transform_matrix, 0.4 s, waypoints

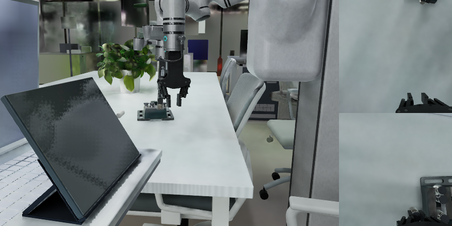R 363 -84 85, 7 1 -100, 19 -98 0, 18. L 292 153 125, 0 0 -100, -90 -43 0, 25. Camera 207 1005 283, 11 -97 -22, -99 -11 0
right matrix: 0.979 0.193 0.072 0.363 0.192 -0.981 0.013 -0.084 0.073 0.001 -0.997 0.085; gripper: 0.018
left matrix: 0.434 -0.901 -0.002 0.292 -0.901 -0.434 0.000 0.153 -0.001 0.001 -1.000 0.125; gripper: 0.025

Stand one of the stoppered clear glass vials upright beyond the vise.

right matrix: 0.977 0.201 0.071 0.360 0.200 -0.980 0.015 -0.072 0.072 -0.001 -0.997 0.055; gripper: 0.009
left matrix: 0.428 -0.904 0.003 0.291 -0.904 -0.428 -0.009 0.152 0.010 0.001 -1.000 0.124; gripper: 0.026
